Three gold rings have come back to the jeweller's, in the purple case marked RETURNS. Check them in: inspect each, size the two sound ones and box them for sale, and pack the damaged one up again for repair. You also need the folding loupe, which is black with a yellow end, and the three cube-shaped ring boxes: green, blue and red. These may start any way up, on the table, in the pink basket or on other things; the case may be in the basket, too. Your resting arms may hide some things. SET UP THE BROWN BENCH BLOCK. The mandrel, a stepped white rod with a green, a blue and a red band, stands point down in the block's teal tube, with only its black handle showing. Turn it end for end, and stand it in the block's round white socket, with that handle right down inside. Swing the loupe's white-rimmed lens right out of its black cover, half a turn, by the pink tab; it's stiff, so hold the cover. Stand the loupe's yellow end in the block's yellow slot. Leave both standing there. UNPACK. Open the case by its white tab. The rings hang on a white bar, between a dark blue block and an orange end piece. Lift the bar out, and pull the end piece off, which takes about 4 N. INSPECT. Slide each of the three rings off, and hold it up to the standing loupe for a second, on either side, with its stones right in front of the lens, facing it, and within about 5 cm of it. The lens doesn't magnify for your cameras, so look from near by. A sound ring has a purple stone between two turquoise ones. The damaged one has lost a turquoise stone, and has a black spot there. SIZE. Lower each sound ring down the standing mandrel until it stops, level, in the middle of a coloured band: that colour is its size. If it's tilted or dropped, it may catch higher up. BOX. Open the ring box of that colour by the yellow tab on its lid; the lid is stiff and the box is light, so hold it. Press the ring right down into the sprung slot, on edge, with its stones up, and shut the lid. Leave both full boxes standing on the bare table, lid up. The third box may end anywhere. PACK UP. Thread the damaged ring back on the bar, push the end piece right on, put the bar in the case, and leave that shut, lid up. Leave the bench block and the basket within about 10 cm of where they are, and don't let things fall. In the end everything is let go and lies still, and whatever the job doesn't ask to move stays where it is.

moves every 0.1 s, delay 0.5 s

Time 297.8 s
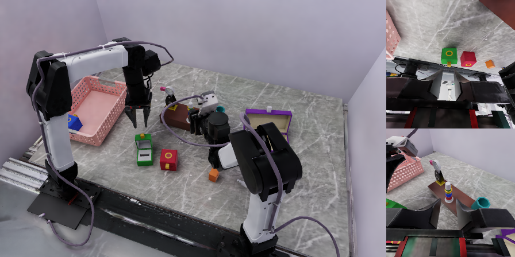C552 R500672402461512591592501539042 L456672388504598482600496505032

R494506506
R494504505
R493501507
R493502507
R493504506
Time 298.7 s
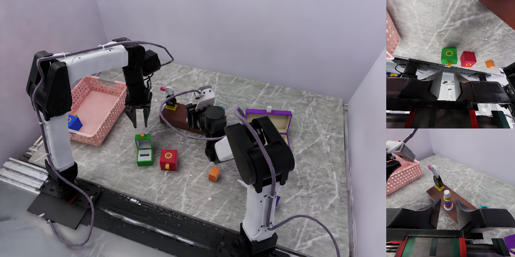C552 R498671409461510591592501539042 L456672388504598482600496505032

R497504498
R498504498
R498504498
R498504498
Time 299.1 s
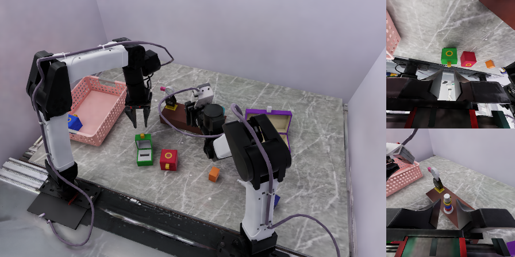C552 R496671411460509591592501540042 L456672388504598482600496505032

R498504498
R499504498
R499504499
R500503499
R500502499
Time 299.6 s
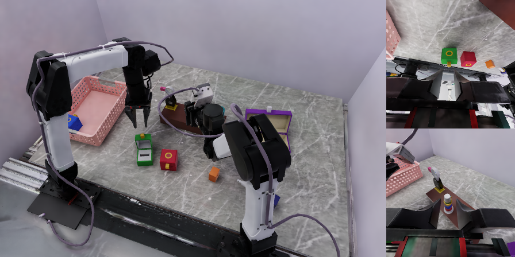C552 R496671411460509591592501540042 L456672388504598482600496505032

hold
hold
hold
hold
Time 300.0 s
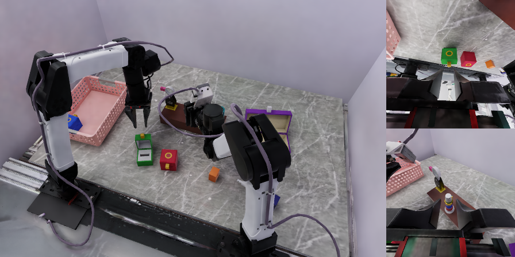C552 R496672411459510591591502541042 L456672388504598482600496505032

R501500500500500500460
R501500500500500500460
R501500500500500500473
R500500500500500500479
R500500500500500500479
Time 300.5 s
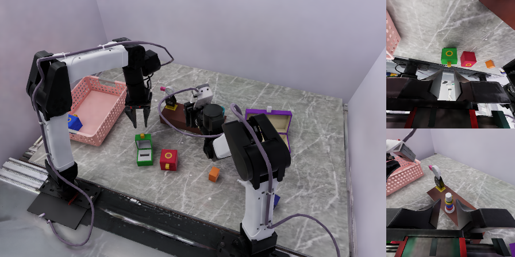C552 R496672410459511590591502541042 L456672388504598482600496505032

R500500500500500500479
hold
hold
hold
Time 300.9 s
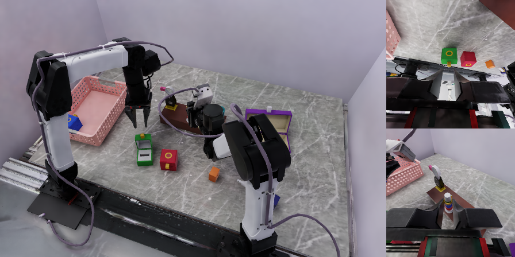C552 R496672411459511590591502541022 L456672388504598482600496505032

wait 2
R499500502499500499490
R499497502
R499495503
R499492503498500499490
R499490503
R499482502
R499474501
R499465501502500501490
R499456500505500502490
R499459501506500502490
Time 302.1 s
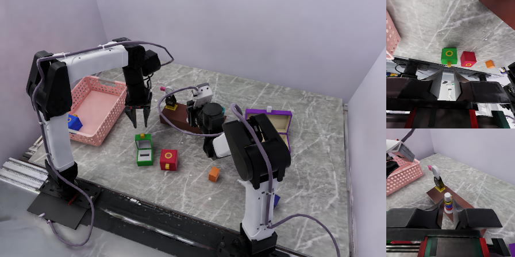C552 R496672411459512590591502541022 L456672388504598482600496505032

R499467501505500502490
R499475502504500501490
R499481501504500501490
R499480501504500501490
